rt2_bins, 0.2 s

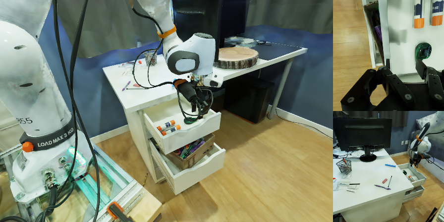R 501 -149 -24, 2 7 -100, 42 90 8, 55. Camera -33 -487 432, 58 59 -57, 66 -74 -9

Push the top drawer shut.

0 113 111 129 133 125 133 113
